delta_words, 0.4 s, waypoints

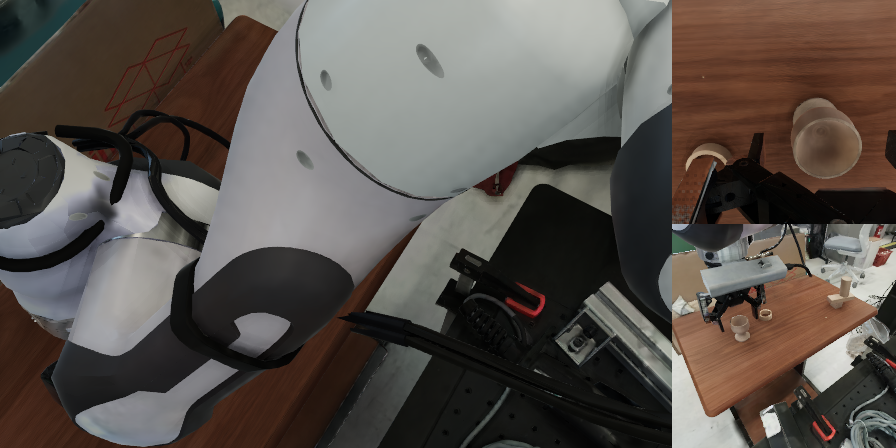R -197 781 260, 1 100 0, -56 1 -83, 88. Camera 830, 0 89 46, 100 0 0

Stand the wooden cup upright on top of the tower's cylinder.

R left 1 down 11 tipaway 0
